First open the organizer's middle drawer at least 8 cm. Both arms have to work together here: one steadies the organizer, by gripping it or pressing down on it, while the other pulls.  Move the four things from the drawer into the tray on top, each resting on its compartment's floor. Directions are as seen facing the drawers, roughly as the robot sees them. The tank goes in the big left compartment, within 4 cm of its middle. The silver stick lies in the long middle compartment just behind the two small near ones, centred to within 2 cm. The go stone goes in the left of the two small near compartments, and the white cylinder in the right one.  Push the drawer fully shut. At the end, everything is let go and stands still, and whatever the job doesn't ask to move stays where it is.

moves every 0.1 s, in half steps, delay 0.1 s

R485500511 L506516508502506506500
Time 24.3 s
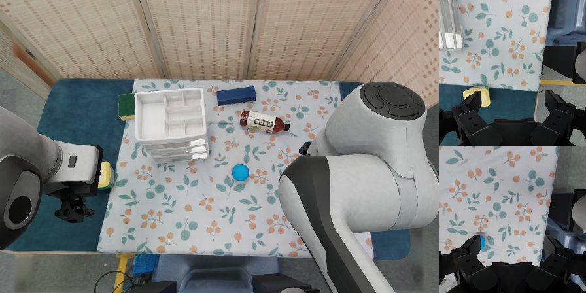C566 R556639289502600495508495400085e565551175 L430638282499600498509498400085e440552165

R471500522 L509530517503510512500
R443500545500500500492 L520564531505522524500
R416504566500500500492 L528596542504530534500
R389508586498500502486 L539630554504540544500
R370512601496502504494 L549650565503544550500
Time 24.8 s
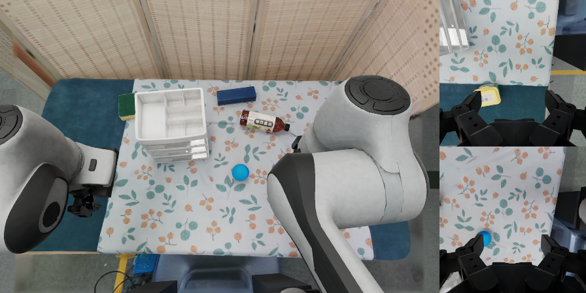C566 R550638294503600499509499400077e564550179 L432643287487599505498504400085e441550168

R364514611494502504488 L552660571503554552500
R362516615492502504494 L556664575503560550500
R361516617492502504487 L548652575502572538500
R361516617494502504493 L542642572500580528500
R361514617494502504487 L531616562495588514500
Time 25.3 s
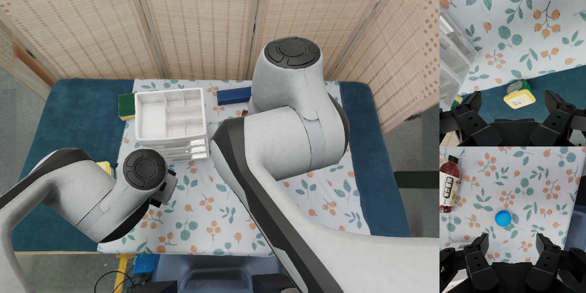C566 R528638312503600500511500401061e560545201 L442668300459588523458504410085e445545191

R362512615496502504493 L523592555492590506500
R364512615496502504487 L519568551490592499500
R368512615496502502493 L515554549488594495500
R370512615498502500487 L513552553488594493500
R372512615496502496493 L513556555488594493500
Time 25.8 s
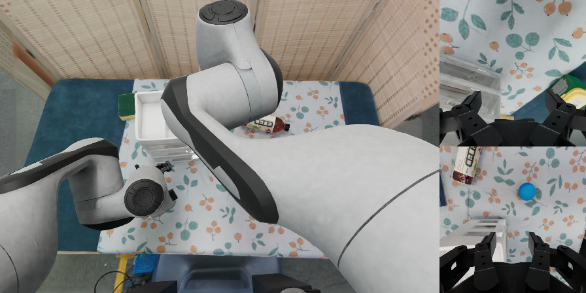C566 R503638331499600501511501401045e553546225 L447682309475587542414499450085e441545212

R374512613496502496487 L513566563492572496500
R374512613496502496493 L516576569494554496500
R382516610496502496491 L520574569498530496500
R390520604 L525568563500516494500
R403524593 L522550543500506494500
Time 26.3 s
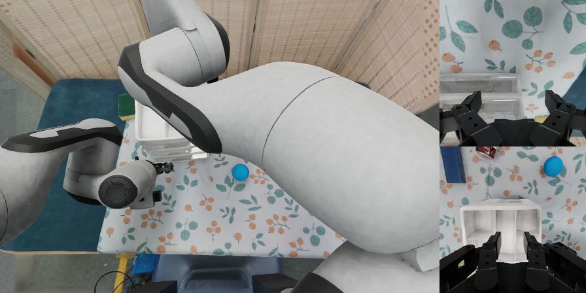C566 R481638349499600501512501401030e544556247 L448690318492588547401498487085e432550229

R413526583 L514534529
R424526574 L509518517
R430524568 L503510510
R441522561 L502508506
R449520553 L502508504
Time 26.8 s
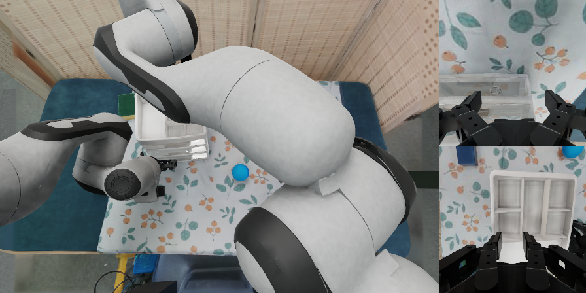C566 R466642361499600500512500401029e535570262 L450694322495588547401500489085e429553236

R466516540 L502508504
R481512527 L502508502
R493510518 L500508502
R499506510502502494500 L498506502
R504504508502502494500 L498504500
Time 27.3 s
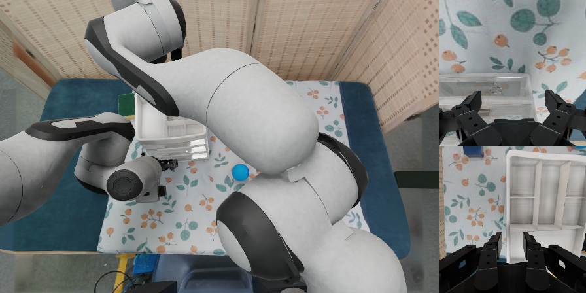C566 R460643366499600499512499401029e530579268 L450695323495588547401500489085e428554237

R502506504502502494500
R500506504
R500508502
R500506502
R500504502
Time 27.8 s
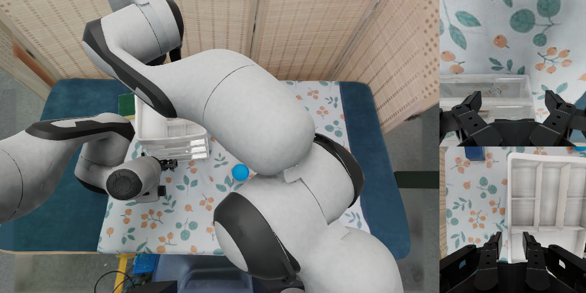C566 R460644366501600500511500401029e529579268 L450696323495588547401500488085e428554238

hold
hold
hold
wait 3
R482506497 L497500512504500500500
R464514498 L495504524508500500500
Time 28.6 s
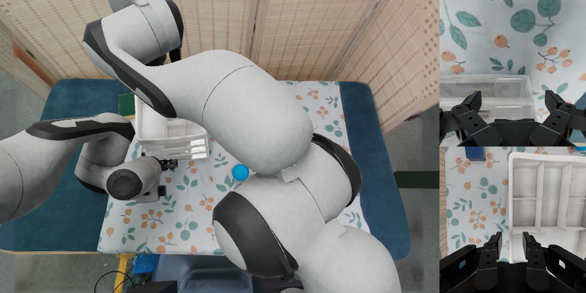C566 R460644367501600500511500401029e528580268 L450695323495588547401500489085e428554238

R450528497 L494504530506500500500
R440542501 L498506532
R454550503 L500510528
R470554506 L501512522
R487542509 L501514516
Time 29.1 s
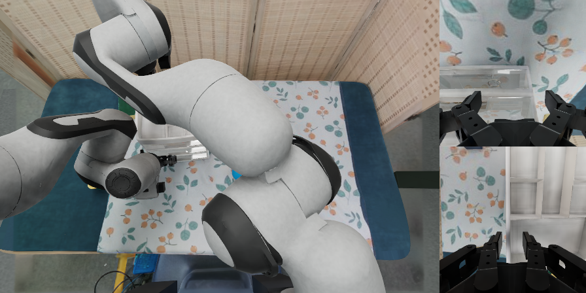C566 R452650365502600499511499401029e524585269 L449694327495586551401500489085e427555239

R495526512 L499514514
R499510512 L499514510
R497500510 L500514508
R496498508 L498512506
R496498508 L498512506
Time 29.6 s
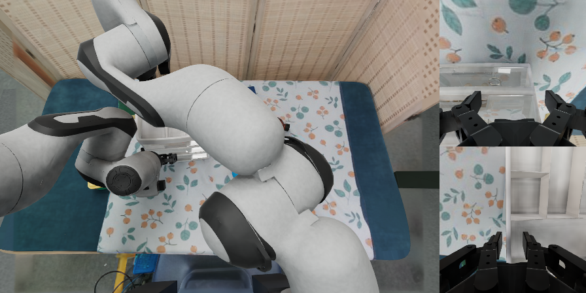C566 R452654365502600499511499401029e523588270 L449694328495586551401501490085e427555240

R496498508 L498512504498498500465
R498500506 L498512504498498500465
R500500504 L498510504498498500467
L500508504498498500483
L498508502498498500484
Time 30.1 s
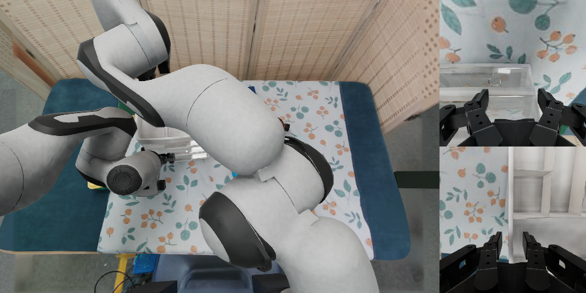C566 R451653366501600500511500401029e523588270 L449695328495586550401500489066e427556240

L498508502498498500484
L498508502498498500484
L498508502
L498508502
L498508502
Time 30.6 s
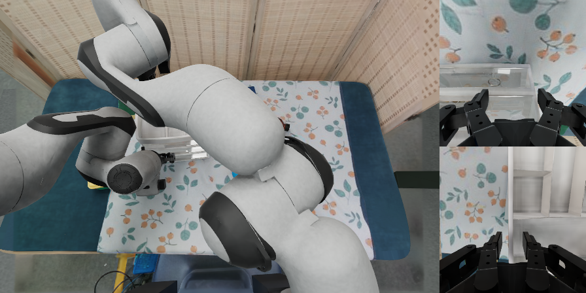C566 R451653366501600500511500401029e523588270 L449695329495586550401500489065e427556240

L498508500
R500502498498500500471 L498508500
R500502498498500500471 L498508500
R500502498498500500472 L498508500
R500500498498500502486 L498508500
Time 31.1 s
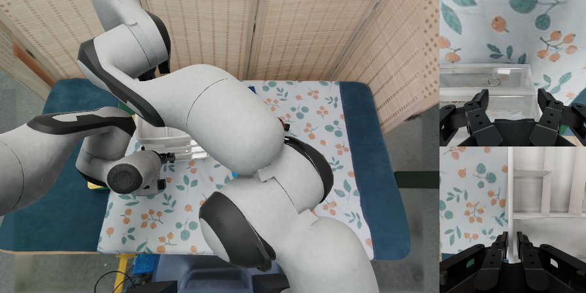C566 R451653367501600501511501401006e523588270 L449695329495586550401500489066e427556240

R500502492496500500494 L498508502
R500502492496500500494 L498508502
R500502492496500500494 L498508502
R500502492 L498508502
R500502492 L498508502
R500502492 L498508502
R500502492 L498508502
R500508492 L498508502
R500516492 L498508502
R500518492 L499508490
R500520492 L501508478
R500520492 L502508458
R500520492 L505508438
R500520492 L507508416
R500518492 L510506396
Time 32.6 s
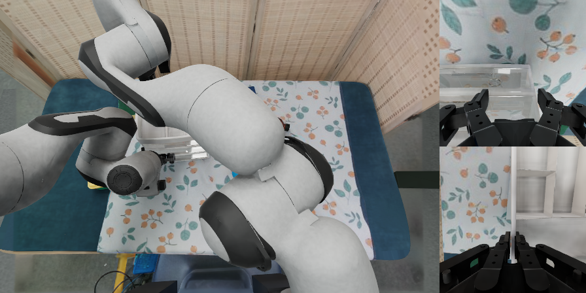C566 R451654367501600501511501401006e523588270 L449695328495586551401500489065e427555239

R500518492 L510506382
R500518492 L511506374
R500518492 L511506376
R500518492 L511504378
R500518492 L510504390
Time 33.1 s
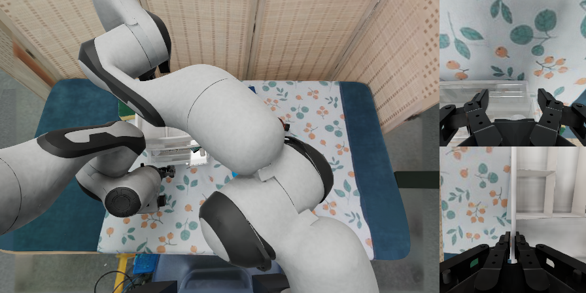C566 R451654367501600501511501401006e523588270 L451695315495586551401500489065e430552233

R500518492 L509504400
R500518492 L509504416
R500518492 L506504428
R500518492 L505504436
R500518492 L503504440
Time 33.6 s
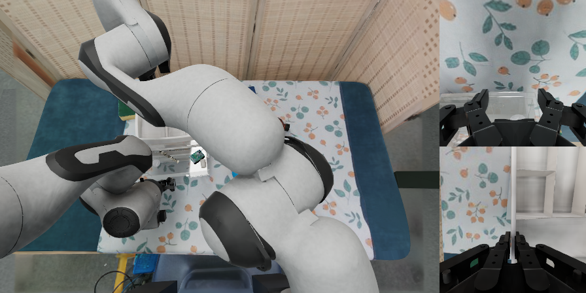C566 R451654367501600501511501401006e523588270 L452695306495586550401500489066e433549228

R500518492 L503504448
R500518492 L503504452
R500518492 L502504458
R500518492 L502504460
R500518492 L502504462
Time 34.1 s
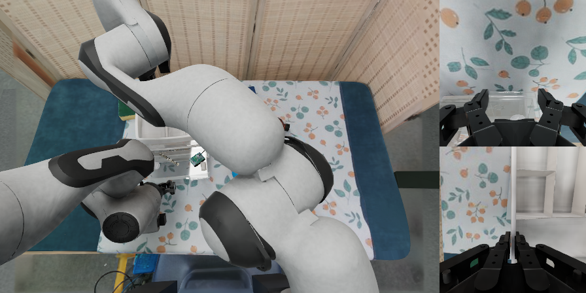C566 R451654367501600501511501401006e523588270 L452695303495586550401500489066e434549226

R500518492 L502504462
R500518492 L502504462
R500518492 L502504462
R500518492 L503504452
R500518492 L503504444
R500518492 L506504434
R500518492 L506504430
R500518492 L506504434
R500518492 L503504438
R500518492 L503504444
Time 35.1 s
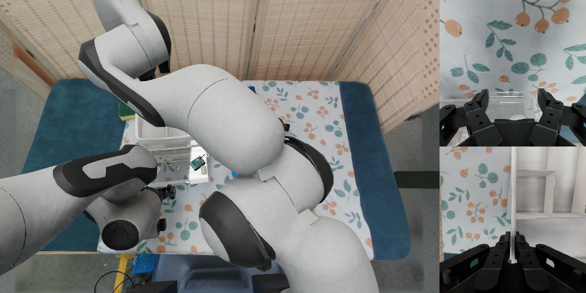C566 R451654367501600501511501401006e523588270 L452695300495586550401500489065e436548224

R500518492 L503504448
R500518492 L503504450500500500519
R500518492 L503504450500500500519
R500518492496500500540 L503500440500498500519
R500518492496500500540 L502496434500498500510
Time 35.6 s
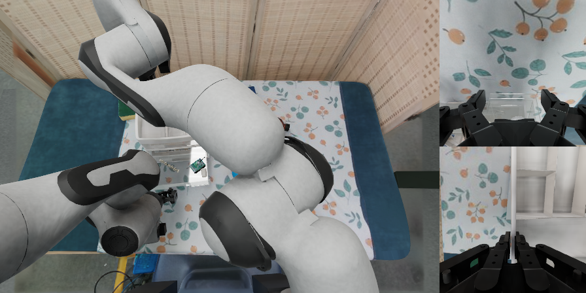C566 R451654367501600501511501401006e523588270 L453696296495587549401501489080e437547222

R500500492496500500540 L479470441502496502500
R498474496498500502539 L459442448504492502500
R498436494500500502527 L434418456504488504500
R496404492502500504516 L414404463504484504500
R504410460 L387410476504482506487
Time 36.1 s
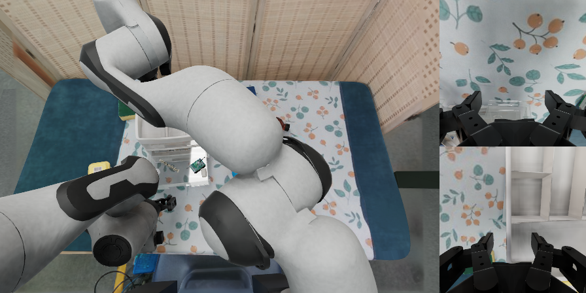C566 R452654366503600499511498401054e523588270 L451692290496588547401503486084e440546216

R507430452 L405434477504486506487
R519454411 L397450482500486506488
R533476376 L390466488498486504484
R546486348 L374472499496486504484
R557490333 L361472510496484502470
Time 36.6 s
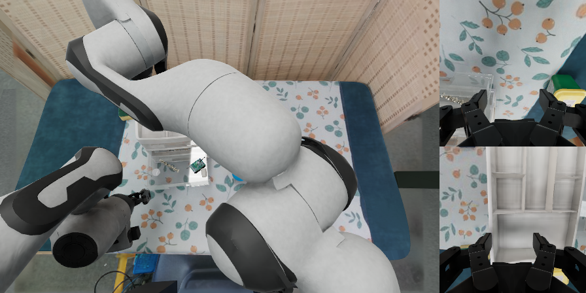C566 R452647356502600499512499401056e527576263 L433682292489587548403501476063e442544206

R565492331 L359472518496484500484
R565496343 L369478521494486498472
R562502357 L379486521492488496485
R555510377504504504500 L407494517492492496481
R550514391504504504500 L433498512492494496493
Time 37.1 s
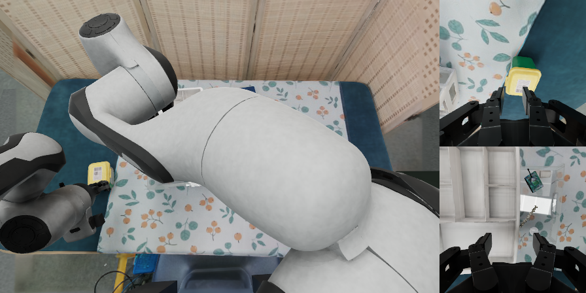C566 R459648330503600498512498401056e537557246 L407676297482587547406499465026e437545209

R541514412504504504500 L468502506494498496495
R534510430504504506500 L492502498496500496500
R522500455504502506500 L506502492
R513490475504502506500 L511502487
R507484490504502506500 L511500487
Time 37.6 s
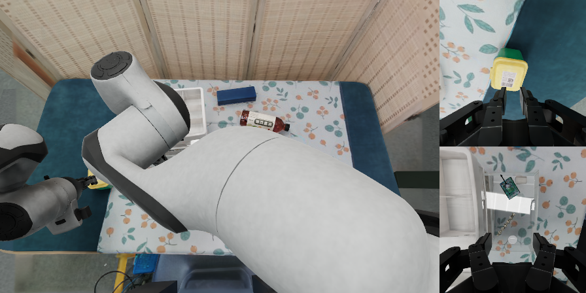C566 R465653316504600498512498401056e541551236 L400676300482587545407500463020e432545214

R502482496504504506500 L509500484
R500484498504504506500 L507500486
R500484498504502506500 L505498490
R502486498504502506500 L502498492
R504488496 L500498494
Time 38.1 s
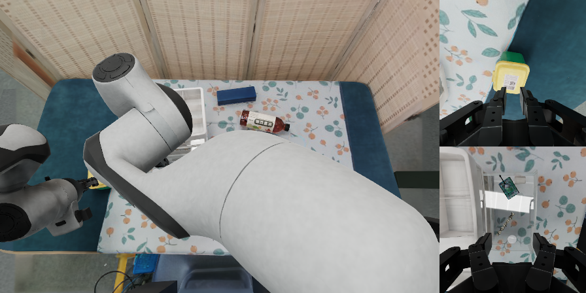C566 R465652316502600499511499401056e542550234 L401676298483588544407501463020e432545214

R504494496 L498498496
R502498496 L498498496
L498498496
R498504502 L500498496
R496504504 L500498496
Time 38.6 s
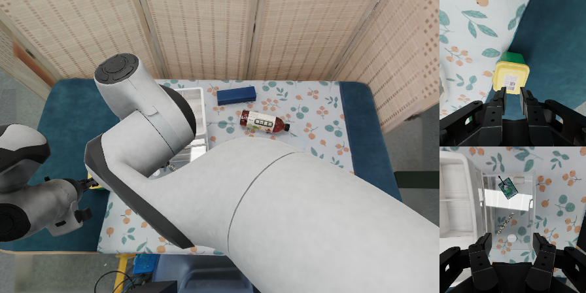C566 R466651315501600500510500401056e544549232 L401676298483588544407501463020e432545214

R496502504 L500498496
R496502504 L500498496
R496502504 L500496498
R496502504
R496502504
R496502504
R496502504
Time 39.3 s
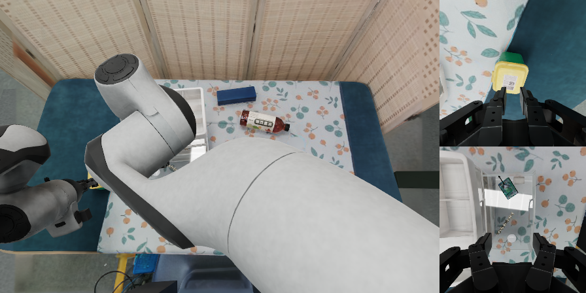C566 R466651315501600500511500401056e544549232 L401676298483588544407500463020e433545214

R496502504
R498502504
R498500504
R498498504
R498498504 L496502500
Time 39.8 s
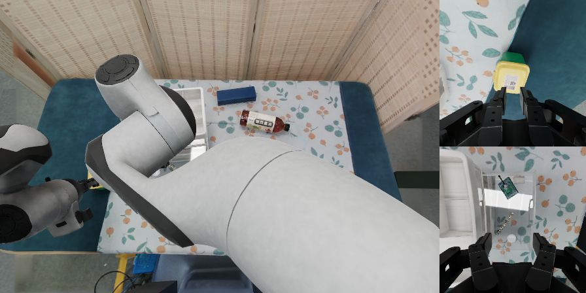C566 R466651315501600500511500401056e543549232 L402676298483588544407500463020e434545214

L494502500
L496502500
hold
hold
hold
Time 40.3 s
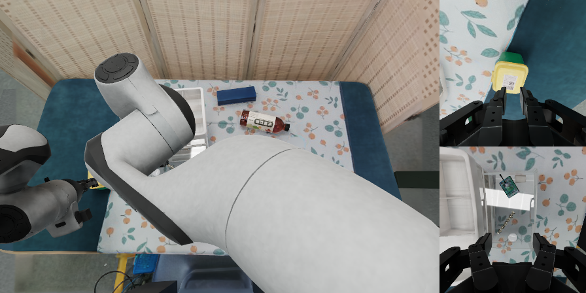C566 R466651315500600500511500401056e543550233 L401676298483588544407500463020e434545214

hold
R492514496502500498480
R482528493502500498480
R463558488506500500481
R445584485510500501495
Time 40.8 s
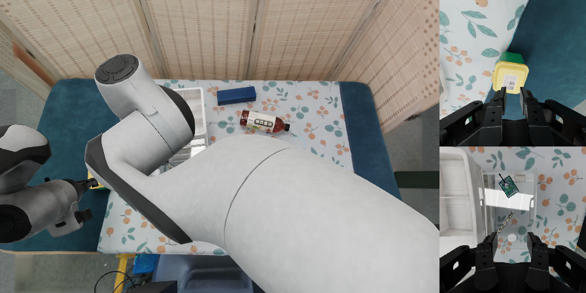C566 R465653315500600500511500401039e542550234 L401676298483588544407500463020e434545214

R433610476516502499500
R434630470518502497500
R443626471516502497500
R457616476514502499500
R474590493512502499500
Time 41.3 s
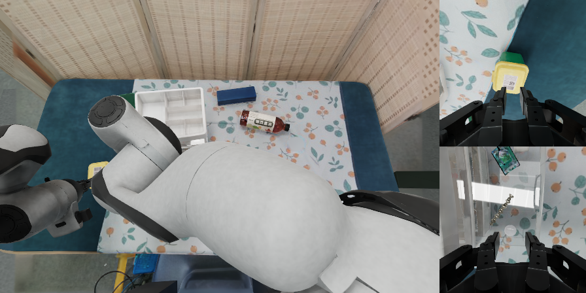C566 R453672311499600505512505401036e536555241 L401676298483588544407500463020e434545214

R488568507510502499500
R495550516510502499500
R493538518510502499500
R491522514510502499500
R489510509508500498500
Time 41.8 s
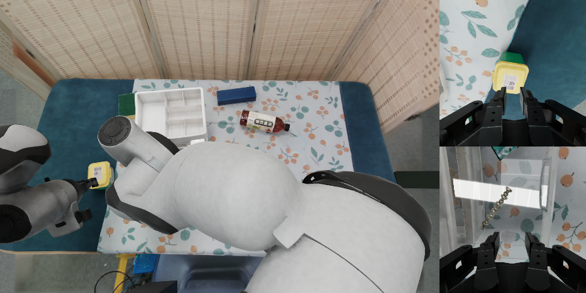C566 R451685311499600507511507401036e531560247 L401676298483588544407500463020e434545214

R490502505508500498500
R490498503508500498500
R492496504508500498500
R494498504508500498500
R494498502506502498500
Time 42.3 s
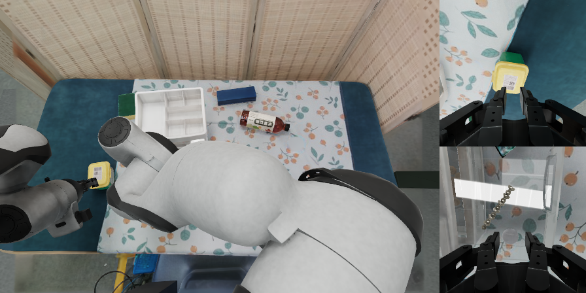C566 R450686312499600508511508401036e530561248 L401676298483588544407500463020e434545214

hold
hold
hold
hold
hold
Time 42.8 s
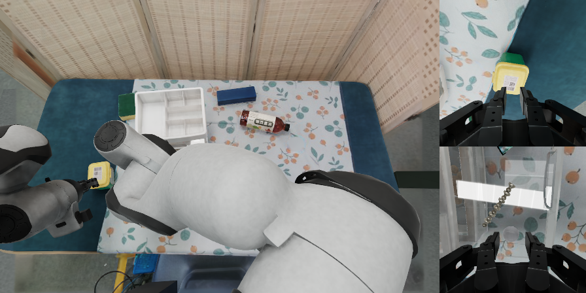C566 R450686312500600510511510401036e529561247 L401676298483588544407500463020e433545214

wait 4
R500510500
R500520500
R500528500
R500534502496498500500
R500530500490500499500
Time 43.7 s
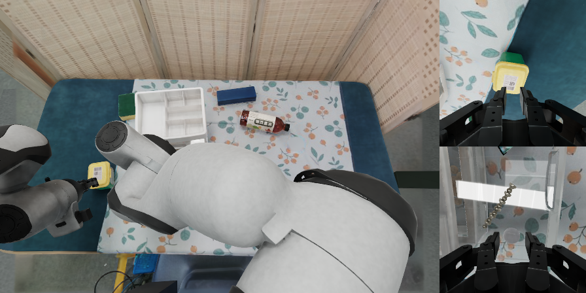C566 R450688312500600510511510401036e529562248 L401676298483588544407500463020e433545214

R500524500486500499500
R498514500482498499500
R498508496480498499500
R496504494482498501500
R494502492486498501500
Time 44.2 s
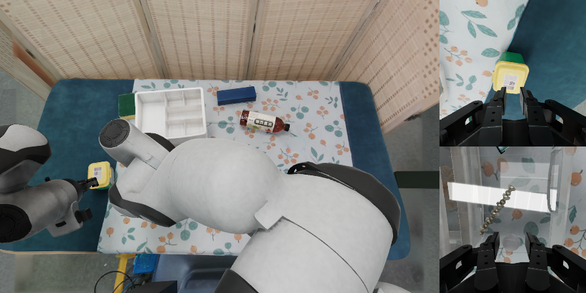C566 R450691313502600506510505401036e528564251 L401676298483588544407500463020e433545214

R495502490488498503500
R495502488490498503500
R497500488490498503500
R497500490490498503500
R498500492492498502464
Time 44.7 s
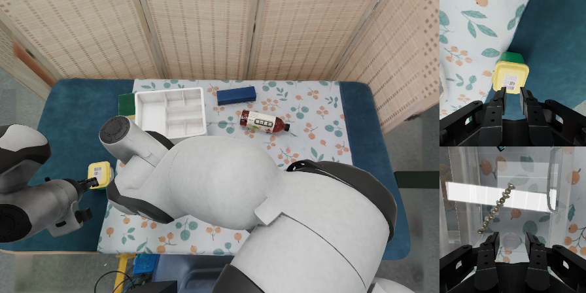C566 R450691312502600503510503401036e528565252 L401676298483588544407500463020e433545214

R500500496494498502464
R498502498498498500465
R498502498498498500476
R498502498500500500476
R498502498500500500476
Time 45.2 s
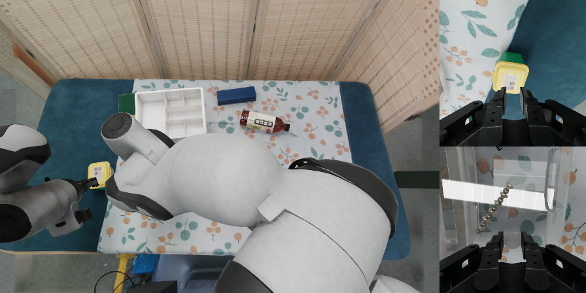C566 R450691312501600500511500401024e529565252 L401676298483588544407500463020e433545214

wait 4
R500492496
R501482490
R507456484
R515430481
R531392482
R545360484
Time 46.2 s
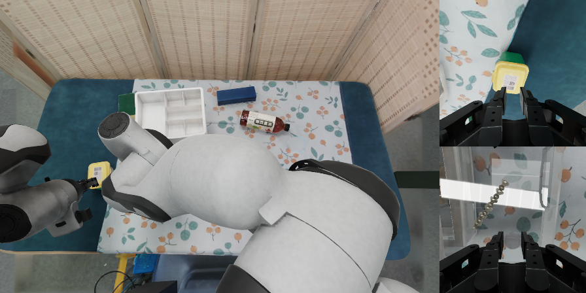C566 R449688310501600498511498401024e529563251 L401676298483588544407500463020e433545214

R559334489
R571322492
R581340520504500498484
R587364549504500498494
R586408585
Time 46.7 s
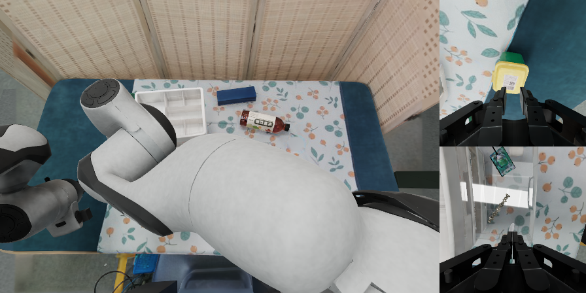C566 R455661312500600498511498401001e537554240 L401676298483588544407500463020e433545214

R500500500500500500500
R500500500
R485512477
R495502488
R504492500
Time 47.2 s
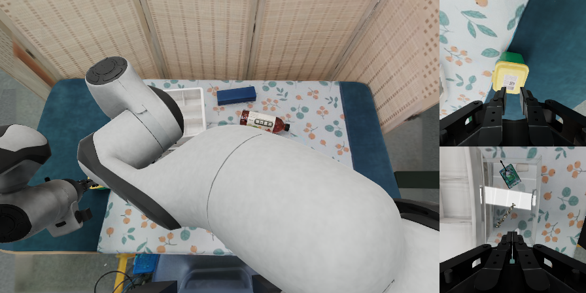C566 R459655315500600497513497401001e540552238 L401676298483588544407500463020e433545214

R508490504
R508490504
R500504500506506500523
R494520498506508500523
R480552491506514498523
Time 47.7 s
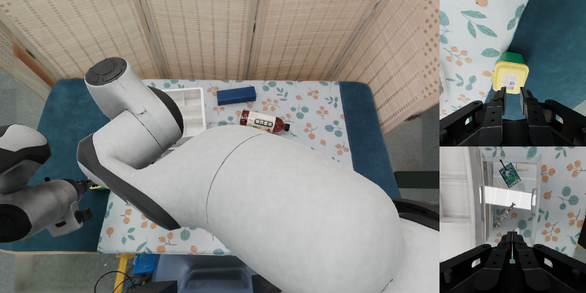C566 R459655315500600498512498401008e540553239 L401676298483588544407500463020e433545214

R471584484506516498512
R463610476506518496500
R459626474508518494500
R471616480508514494500
R480598491508510494500
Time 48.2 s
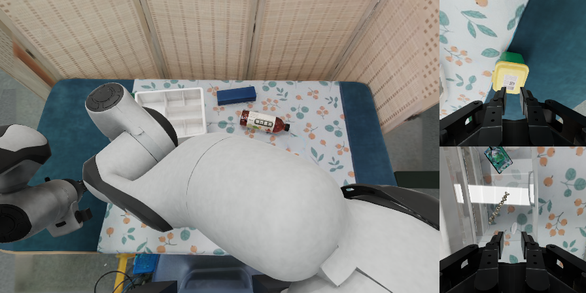C566 R452670311499600498502498400025e535556243 L401676298483588544407500463020e433545214

R494572502506506494500
R501552510508504496500
R505528514508502496500
R503514512508500496500
R503504510508500496500
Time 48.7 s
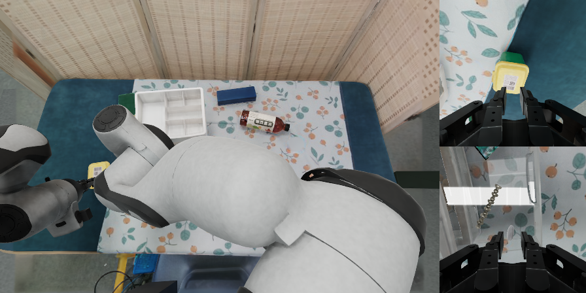C566 R450682310499600498498498400025e531561248 L401676298483588544407500463020e433545214

R502500508508498496500
R502500508508498496500
R502500508508498496500
R502500506506500496500
hold
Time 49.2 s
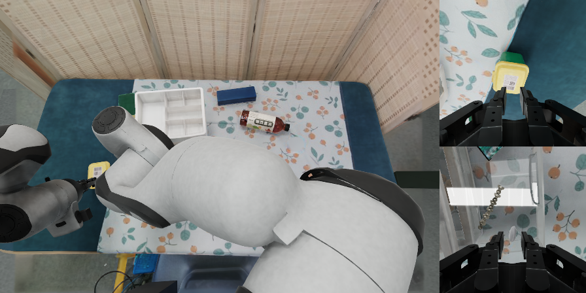C566 R450682310500600500499500400025e531561248 L401676298483588544407500463020e433545214

hold
hold
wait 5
R500504498500496500500
R500510496500492502500
R500516496498490502500
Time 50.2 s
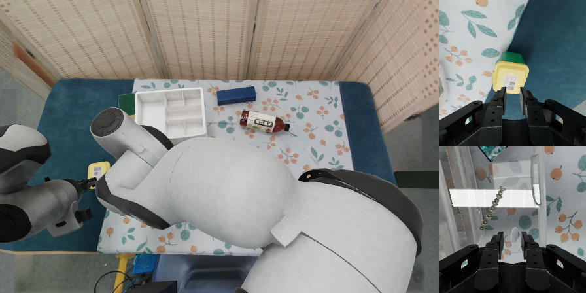C566 R450683311502600502499502400025e530561248 L401676298483588544407500463020e433545214

R500524494498488502500
R500534494498488500500
R500540494498490500500
R500538494498492500500
R500532494498494502500
